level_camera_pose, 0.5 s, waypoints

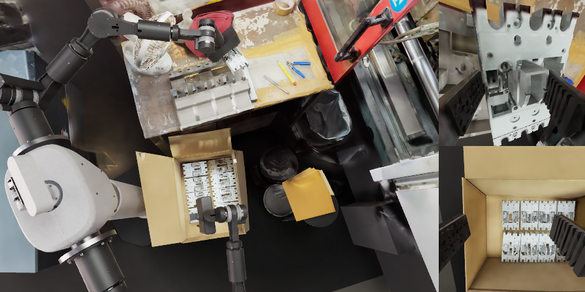R -89 1333 -37, -34 94 -3, -15 -2 99, 79. L 42 1180 643, 30 95 11, 80 -31 51, 52. Camera 1342, 0 98 20, 100 0 0
R478833241466594497485498599079 L511795411530595511580469551052

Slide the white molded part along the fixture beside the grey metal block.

L517776383529595514589468532011
